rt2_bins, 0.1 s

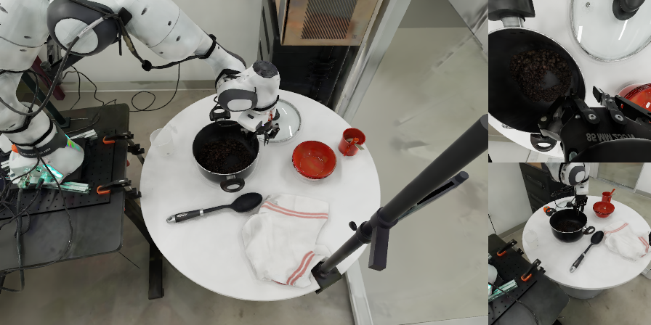R 668 -18 94, -1 0 -100, 100 -7 -1, 45. Camera 500 -614 939, 10 52 -85, 98 -18 0

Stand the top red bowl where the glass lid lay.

0 128 128 136 128 128 128 125
